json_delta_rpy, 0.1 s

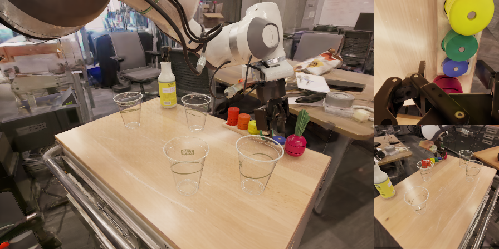R 768 -157 31, -5 -29 -96, 100 -9 -2, 70. Camera 216 -332 355, 64 61 -47, 68 -73 -2

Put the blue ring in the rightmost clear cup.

{"arm": {"position": {"x": 0.0, "y": 0.3, "z": -0.1}}}
